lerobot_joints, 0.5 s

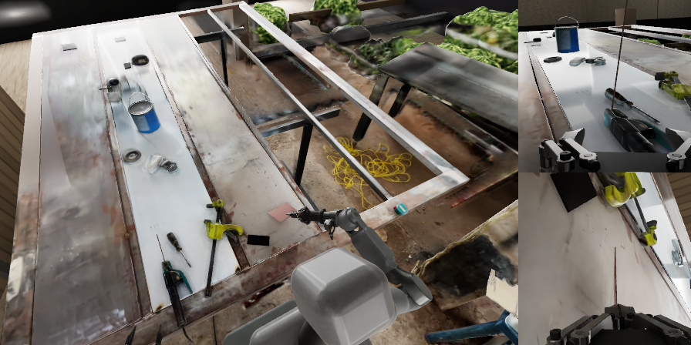R joints 104 -37 -133 108 -14 26 -45, 514 -263 61, 67 62 -42, 47 9 88, 2. L joints 92 -69 -103 -118 -24 30 78, 293 447 143, 89 -38 -24, -40 -92 0, 89. Camera -13 156 1178, 58 -28 -77, -44 -90 0
{"right_j1.pos": 104.0, "right_j2.pos": -37.3, "right_j3.pos": -132.6, "right_j4.pos": 108.0, "right_j5.pos": -14.4, "right_j6.pos": 26.4, "right_j7.pos": -45.0, "right_grip.pos": 2, "left_j1.pos": 91.9, "left_j2.pos": -69.3, "left_j3.pos": -103.2, "left_j4.pos": -117.7, "left_j5.pos": -24.4, "left_j6.pos": 30.5, "left_j7.pos": 77.8, "left_grip.pos": 100}

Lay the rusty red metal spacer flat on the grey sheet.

{"right_j1.pos": 103.8, "right_j2.pos": -37.5, "right_j3.pos": -133.0, "right_j4.pos": 107.6, "right_j5.pos": -14.7, "right_j6.pos": 26.7, "right_j7.pos": -44.5, "right_grip.pos": 46, "left_j1.pos": 91.9, "left_j2.pos": -69.3, "left_j3.pos": -103.2, "left_j4.pos": -117.7, "left_j5.pos": -24.4, "left_j6.pos": 30.5, "left_j7.pos": 77.8, "left_grip.pos": 100}
